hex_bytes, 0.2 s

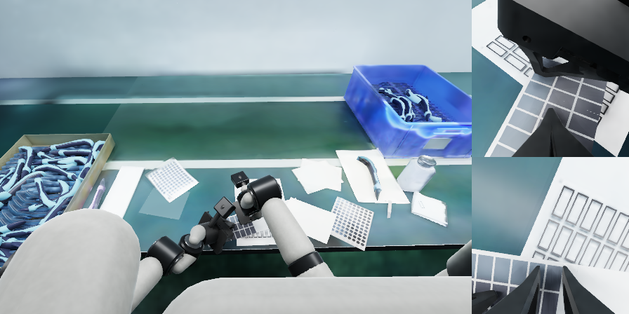R 29 638 403, -17 92 34, 90 0 44, 20. L -16 640 360, 62 58 53, 64 2 -77, 0. Base. Camera 653, 0 70 72, 100 1 0

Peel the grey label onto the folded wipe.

8127F87F67F9812800E097FC7FB7FC800800800FFF800800800
